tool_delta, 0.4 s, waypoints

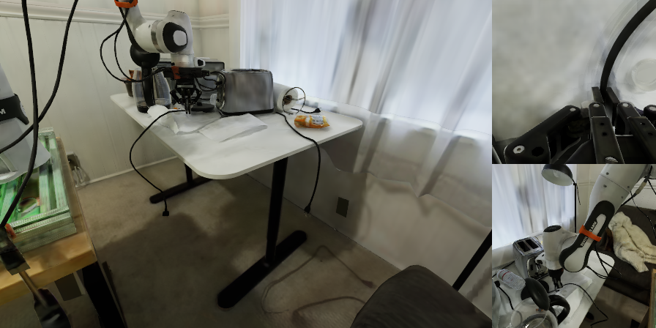R -240 254 931, 0 100 0, -99 0 -12, 5. Camera 283, 1 48 88, 100 -2 0

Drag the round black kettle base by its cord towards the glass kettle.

R502501491500500500543
